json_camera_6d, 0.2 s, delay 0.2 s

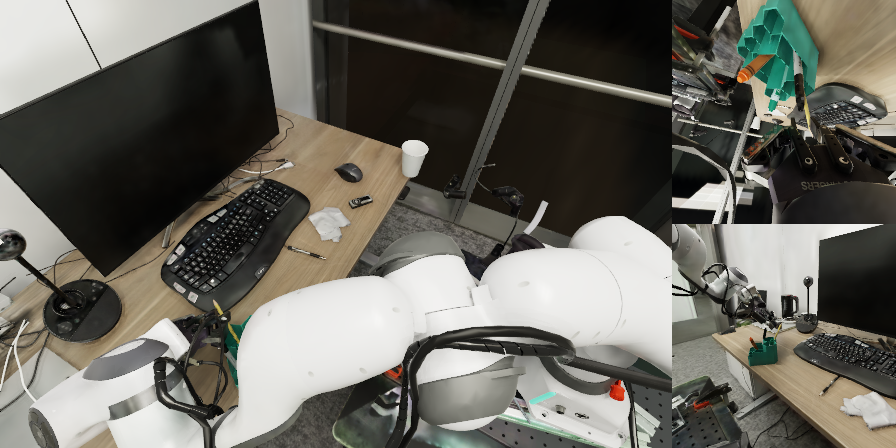R -247 196 747, 32 -16 93, -95 -5 31, 30. Camera 837, 0 -65 -76
{"arm": {"position": [-0.247, 0.196, 0.747], "rotation": [0.002, 0.985, 0.173, -0.949, -0.053, 0.312], "gripper": 0.030}}

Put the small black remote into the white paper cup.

{"arm": {"position": [-0.254, 0.150, 0.667], "rotation": [0.009, 0.985, 0.174, -0.949, -0.047, 0.311], "gripper": 0.059}}
